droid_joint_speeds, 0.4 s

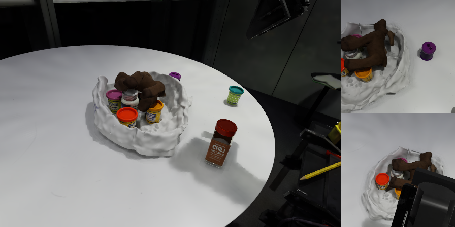R joints 1 71 71 -43 -1 1, 330 9 274, 74 3 -68, 2 -100 -3, 74. Camera 213 468 348, 45 -69 -57, -78 -62 13

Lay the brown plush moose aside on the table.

[-0.14, 0.49, 0.18, 0.15, -0.42, -0.20, 0.00]
